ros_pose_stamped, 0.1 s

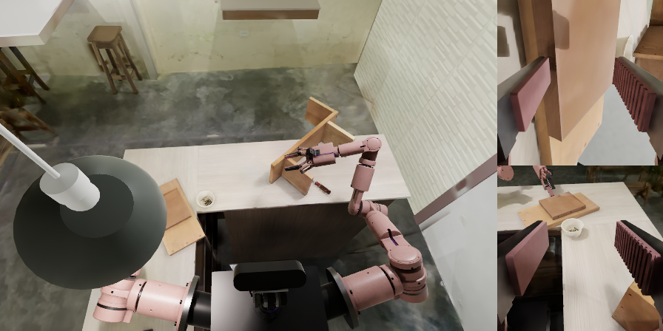R 481 -137 338, 8 91 -41, 100 -8 0, 51. L 390 501 68, 40 -77 -50, 23 -44 87, 49. Camera -119 45 1260, 54 -2 -84, -5 -100 -1
right_pose: {position: {x: 0.4807, y: -0.1367, z: 0.3376}, orientation: {x: -0.618, y: -0.570, z: -0.400, w: 0.365}}
right_gripper: {position: 0.0511}
left_pose: {position: {x: 0.3901, y: 0.5006, z: 0.0677}, orientation: {x: 0.841, y: 0.206, z: 0.120, w: 0.486}}
left_gripper: {position: 0.0491}

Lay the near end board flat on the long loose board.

right_pose: {position: {x: 0.4807, y: -0.1367, z: 0.3376}, orientation: {x: -0.618, y: -0.571, z: -0.399, w: 0.365}}
right_gripper: {position: 0.0522}
left_pose: {position: {x: 0.3899, y: 0.5010, z: 0.0676}, orientation: {x: 0.841, y: 0.207, z: 0.120, w: 0.486}}
left_gripper: {position: 0.0500}
